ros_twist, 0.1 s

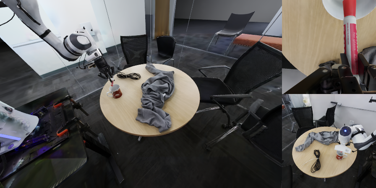R 494 83 195, 6 -46 -89, 99 12 1, 18. Camera 341 -501 589, 39 57 -72, 76 -64 -10

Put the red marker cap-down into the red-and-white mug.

twist: {linear: {x: 0.005, y: 0.014, z: -0.006}, angular: {x: -0.01, y: -0.02, z: 0.02}}
gripper: {position: 0.000}
